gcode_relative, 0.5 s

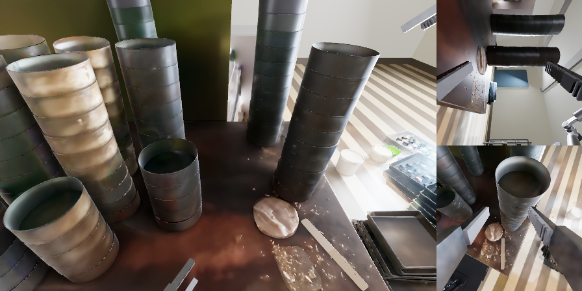R 522 -358 578, 62 28 -73, 41 -91 0, 51. L 305 44 148, 82 -57 1, 0 1 100, 92. Base. Head -4 39. Camera 135 -5 633, 78 -3 -63, -3 -100 1

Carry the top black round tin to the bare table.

T1 G91 G1 X11.6 Y-4.7 Z-4.5 A0.1 B0.2 C-2.3 S49.2
M100 (base) 3.2 1.1 0.0
